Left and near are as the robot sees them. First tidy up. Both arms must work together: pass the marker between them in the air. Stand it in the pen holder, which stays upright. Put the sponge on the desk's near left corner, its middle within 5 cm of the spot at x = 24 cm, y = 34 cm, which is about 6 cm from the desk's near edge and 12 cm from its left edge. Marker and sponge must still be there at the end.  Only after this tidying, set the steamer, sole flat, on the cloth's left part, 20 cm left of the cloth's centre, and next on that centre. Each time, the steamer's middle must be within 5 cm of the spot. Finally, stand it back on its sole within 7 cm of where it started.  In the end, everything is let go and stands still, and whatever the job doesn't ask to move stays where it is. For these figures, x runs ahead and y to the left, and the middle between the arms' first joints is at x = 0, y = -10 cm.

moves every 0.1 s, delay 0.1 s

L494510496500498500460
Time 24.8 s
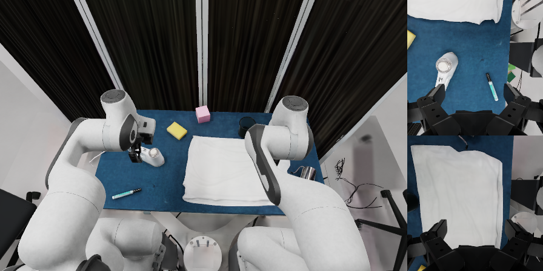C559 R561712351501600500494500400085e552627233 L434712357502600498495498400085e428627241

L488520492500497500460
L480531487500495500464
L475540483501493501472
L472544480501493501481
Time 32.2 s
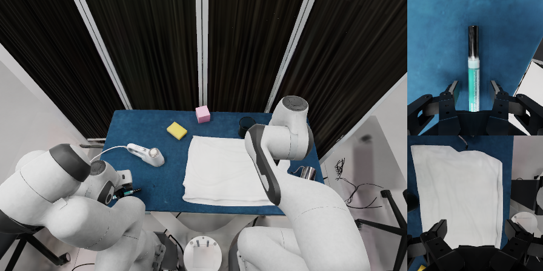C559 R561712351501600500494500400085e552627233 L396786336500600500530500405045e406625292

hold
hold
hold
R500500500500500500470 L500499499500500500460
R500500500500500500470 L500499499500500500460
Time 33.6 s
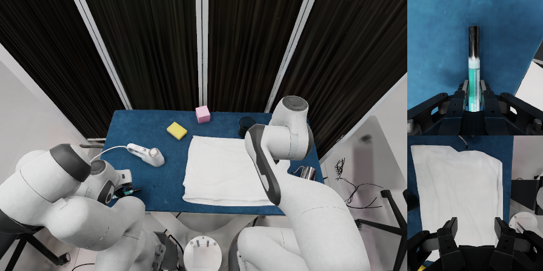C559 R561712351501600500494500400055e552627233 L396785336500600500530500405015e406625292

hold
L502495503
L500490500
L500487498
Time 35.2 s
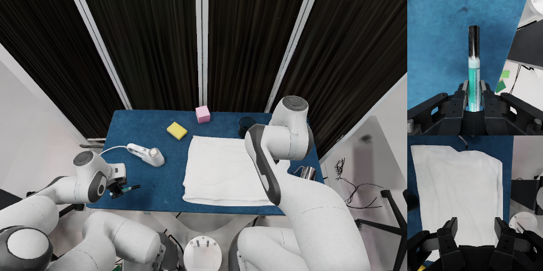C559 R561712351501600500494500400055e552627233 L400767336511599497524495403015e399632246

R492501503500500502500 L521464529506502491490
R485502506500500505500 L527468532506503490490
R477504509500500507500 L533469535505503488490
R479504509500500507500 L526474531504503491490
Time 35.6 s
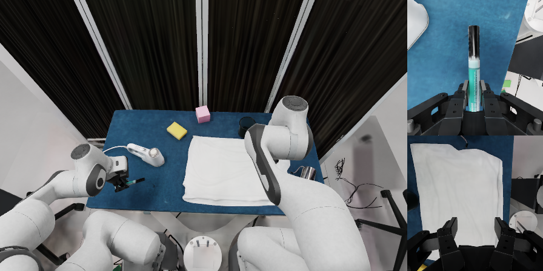C559 R560712352499600501494500400055e552627233 L408759341520598500522496403015e395637239

R471505513500499509500 L526477532504503491490
R463507517500499512500 L528480533504503490490e467514514
R455508520500499515500 L533481536504503489490e464514520
R463507518499499513500 L527484532504502490490
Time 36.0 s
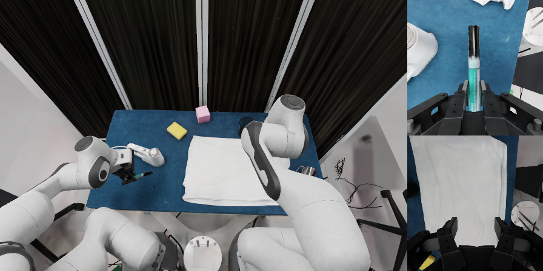C559 R551713355490600501495501400055e554626236 L418755347528596501517496402015e389639243

R463507518499499513500 L528484533504502489490
R461507520499499514500 L530483536504501489490
R456508522500499515500 L534482540505501487490
R464507518500499513500 L529484535505501489490
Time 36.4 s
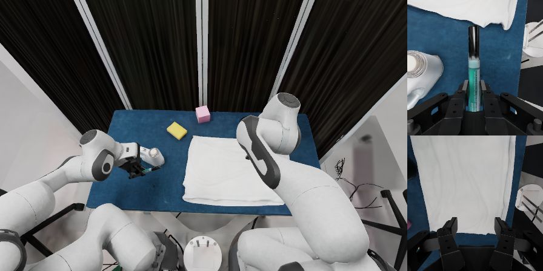C559 R540715360478597502495500400055e556624242 L427752353537593499512494401015e382641250

R463508519499498513500 L530484536505501489490
R460507520499498514500 L531484537505501488490
R456507522500499515500 L535483540505502487490
R464507519500499512500 L529485535504501489490
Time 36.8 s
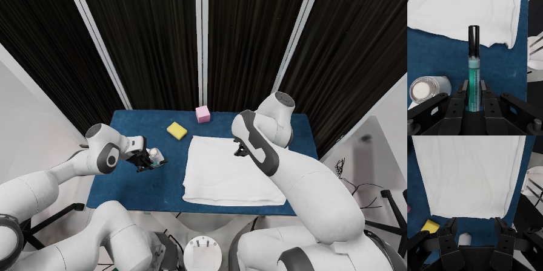C559 R529716364465594502496500400055e558622249 L437750360546589499508495400015e376642259

R463508519500499512500 L530485536504501488490
R461508520500499513500 L532484537505501488490
R456508522500499515500 L536483540505502486490
R464508519500499512500 L531485535504502488490
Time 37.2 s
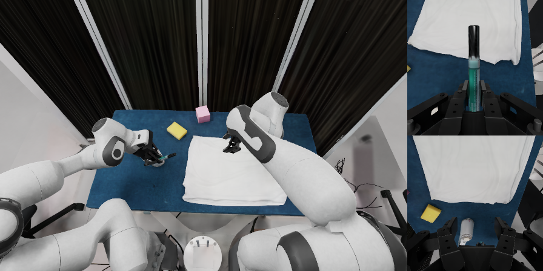C559 R517718369453588502496500400055e558620257 L447747367553585499505496400015e372644269

R464509520500499512500 L532485535504502487490
R461509521500499513500 L534485537504502487490
R456509523500499515500 L537485539504502485490
R465508520500499512500 L532487534503501487490
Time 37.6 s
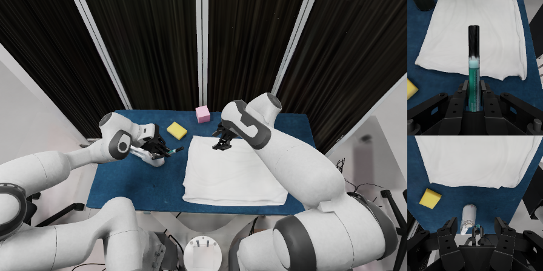C559 R506720374442582502497500400055e557620265 L457745374561579498500497400015e369648279

R465514519500499510500 L524495528503500489490
R463517518501499509500 L517503523503500490490
R458520517501499509500 L512510520502499491490
R465519514501499507500 L509508517502499492490
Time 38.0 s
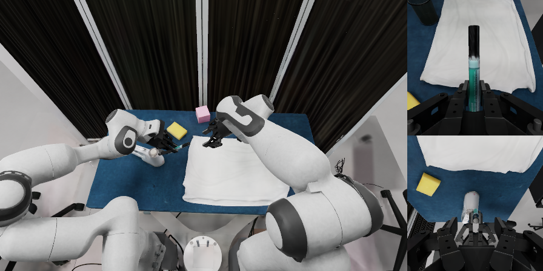C559 R496722378433575501498499400055e554620274 L464746379566575497497499400015e367651288

R469521512500500504500 L508503515502498493490
R473521510 L506497514502498495490
R476520508 L505495513502498496490
R478519506 L504495513502498496490
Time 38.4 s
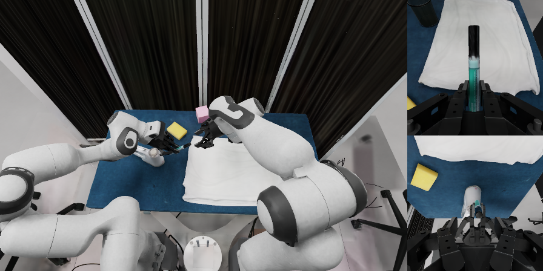C559 R487728381430572500498499400055e551621281 L465749379568573496497498400015e365654291

R482515505 L504495513502498496490
R485513505 L503496511501498497490
R488511505 L503497507
R489510505 L502498503
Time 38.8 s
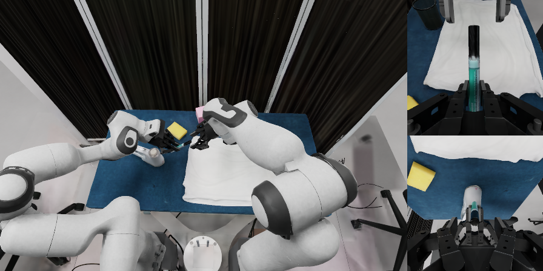C559 R483732381430572500498498400055e549622285 L466748382570571498498500400015e365656292

R489510505
R489510504
R489511504
R490509504
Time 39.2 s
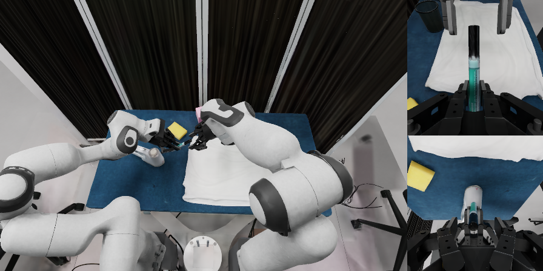C559 R481734381430571500498499400055e548622287 L466747383571570499498500400015e364657293

R493507504
R494505504
R496504504
R496503503
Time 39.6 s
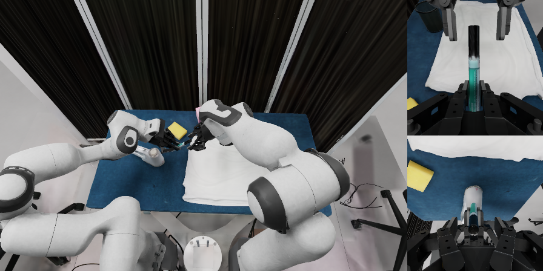C559 R479735381430571500498498400055e547622288 L466747383571570499498500400015e364657293

R496503503
R496503502
R497502502
R499501501
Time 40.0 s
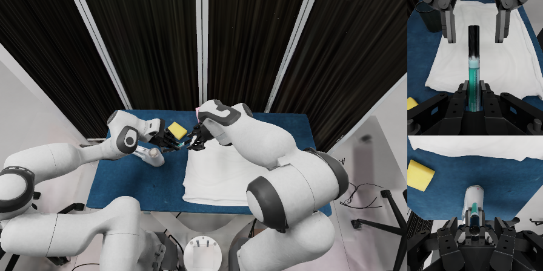C559 R479736382430571501498499400055e547623289 L466747383571570499499500400015e364657293

hold
hold
hold
hold
R501500500500500501460
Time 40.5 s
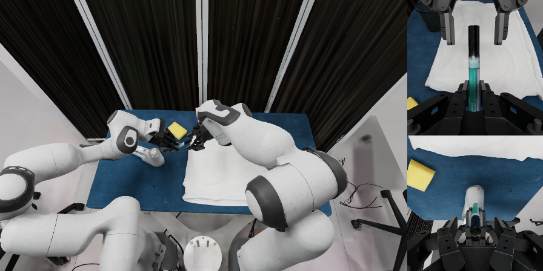C559 R478736382430571501498500400055e546623289 L466747383571570499499500400015e364657293

R501500500500500501460
R501500499500500501460
R501500499500500500460
R501500499500500500466
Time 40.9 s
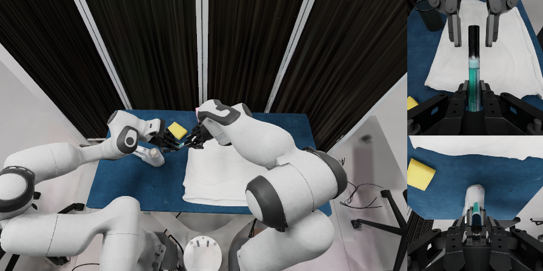C559 R478736382429571502498500400029e546623289 L466747382571571499498500400015e364656293

R501500499500500500475
R501500499500500500484
R501500499500500500485
R501500499500500500485
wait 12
R502499500 L499499501500501499540
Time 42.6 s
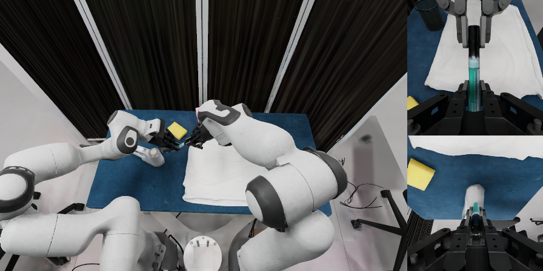C559 R478736382429571501498500400015e546623289 L466747382570571499499500400015e364656292

R503499500 L498499501500501499540
R503498500 L498498501500501499540
R502497500 L498498500500501499540
R509491499 L493493500500501499540
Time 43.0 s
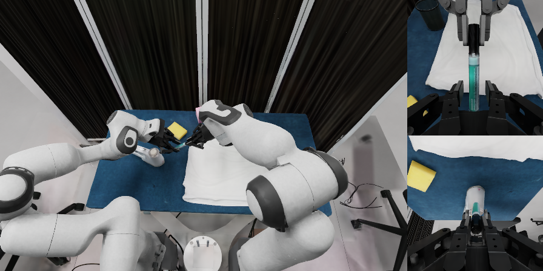C559 R479736383430571502497500400015e547623289 L465747383570571499499500400038e364656292

R517487499 L488488499500501500540
R530483502500498499490 L484488505501504503535
R539481504499497497490 L481490512502507505527
R543480506498497495490 L481494519502509508519
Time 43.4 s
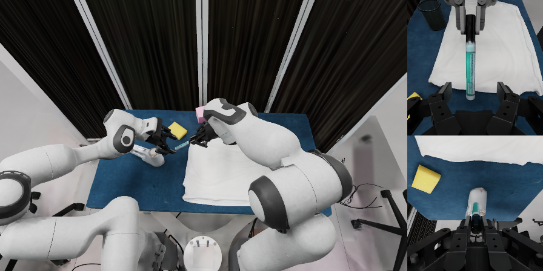C559 R485734384430571503496501400015e548622287 L462744383569572500499501400070e364655289

R532484503497498496490 L485497518502508507510
R528487509496498493490 L491505521502509509500
R526491516495498491490 L496513523502511511500
R529493524495498488490 L498520527503513513500
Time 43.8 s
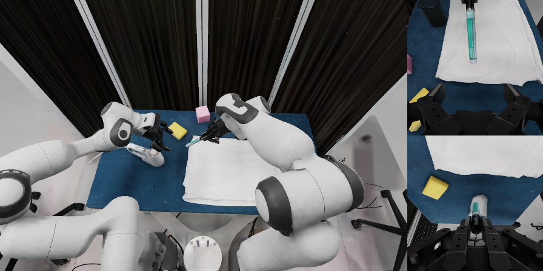C559 R498731386433574502498501400015e552621285 L458742387565576498493504400085e365654291

R523494523495499490490 L498519525502511512500
R525497527495499489490 L497520526502511513500
R527500529494498488490 L495520528502511513500
R531501533493498487490 L494522530503512514500
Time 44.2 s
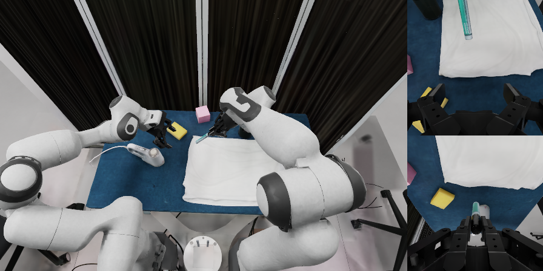C559 R507728392441580501499500400015e552622287 L460747393557582496484506402085e370652300

R525501529494499489490 L494518526502511512500
R526501531494499488490 L495517526503511513500
R528502532494499487490 L494518528503511513500
R532501534494499486490 L493520530503512515500
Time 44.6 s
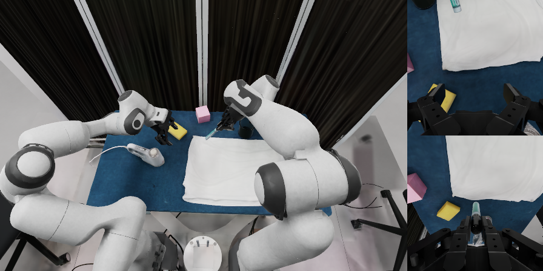C559 R517728399449586498500497400015e552623292 L460752399548587494474508404085e375651309

R526501530495499488490 L494516526502510512500
R528501531494500488490 L495516527503511513500
R530501532494500487490 L495516528503511513500
R534500535494500485490 L494518530503512515500
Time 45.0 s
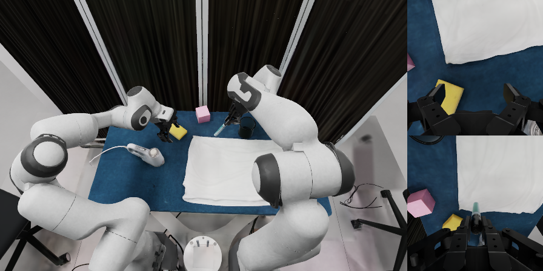C559 R526728406458590495501494400015e552625298 L460757406538592494466508406085e381651316

R527500531495500487490 L495514526502510512500
R528501532495500487490 L495514527503511513500
R530501533495500486490 L495514529503511513500
R535501536494500485490 L494517531503512514500
